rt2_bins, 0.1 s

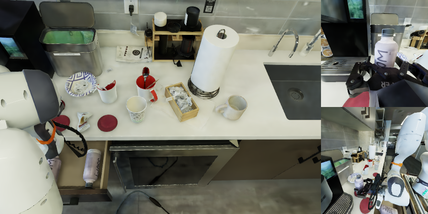R 572 261 281, 100 2 -7, 2 -100 -1, 88. Camera 13 -203 1047, 56 -3 -82, 2 -100 5

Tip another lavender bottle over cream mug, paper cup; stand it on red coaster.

0 128 128 128 128 128 128 1
